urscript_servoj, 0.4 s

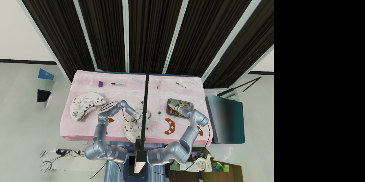R joints 56 -73 -19 -62 -93 39 28, 441 -308 50, -30 25 -92, 82 57 -11, 17, tips -18 97 114, -36 116 137, -40 79 98, -51 82 79, -68 78 74. L joints -69 -114 -56 -37 50 -64 121, 299 -37 38, 5 13 -99, -50 -85 -14, 97, tips -8 65 137, 4 153 140, 15 78 86, 28 81 72, 46 79 68. Camera -146 24 1382, 51 0 -86, 4 -100 3
servoj([0.9857, -1.2823, -0.3357, -1.0839, -1.6264, 0.6756, 0.4928]) # right
rq_move(213) # right
set_thumb([-0.018, 0.097, 0.114]) # right
set_index([-0.036, 0.116, 0.137]) # right
set_middle([-0.040, 0.079, 0.098]) # right
set_ring([-0.051, 0.082, 0.079]) # right
set_little([-0.068, 0.078, 0.074]) # right
servoj([-1.1984, -1.9936, -0.9729, -0.6405, 0.8650, -1.1224, 2.1054]) # left
rq_move(16) # left
set_thumb([-0.008, 0.065, 0.137]) # left
set_index([0.004, 0.153, 0.140]) # left
set_middle([0.015, 0.078, 0.086]) # left
set_ring([0.028, 0.081, 0.072]) # left
set_little([0.046, 0.079, 0.068]) # left

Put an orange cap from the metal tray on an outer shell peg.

servoj([1.0119, -1.1974, -0.2515, -1.3635, -1.4688, 0.6243, 0.1940]) # right
rq_move(235) # right
set_thumb([-0.019, 0.097, 0.114]) # right
set_index([-0.036, 0.117, 0.137]) # right
servoj([-1.1845, -1.9424, -0.9639, -0.7410, 0.8723, -1.0913, 2.0338]) # left
rq_move(0) # left
